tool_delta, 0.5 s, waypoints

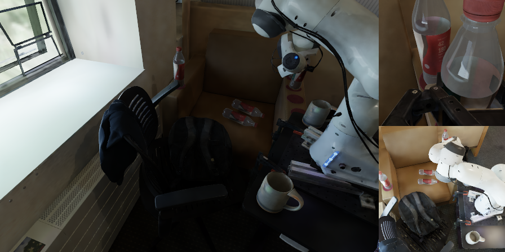R 639 529 1138, 56 41 72, 78 2 -62, 62. Camera 588, 1 65 76, 100 -1 0

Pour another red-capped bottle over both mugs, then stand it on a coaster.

R496497492500498500525
